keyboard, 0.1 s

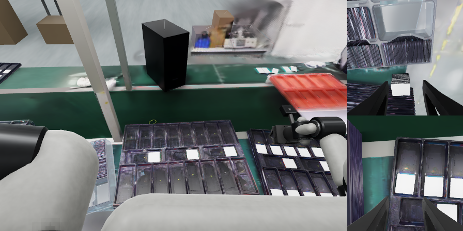R 433 566 425, -1 85 52, 100 1 0, 41. L -430 581 189, -8 100 -1, 25 1 -97, 41. Base. Camera 656, 1 73 69, 100 -2 0

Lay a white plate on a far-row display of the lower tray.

B 1 5 0.0
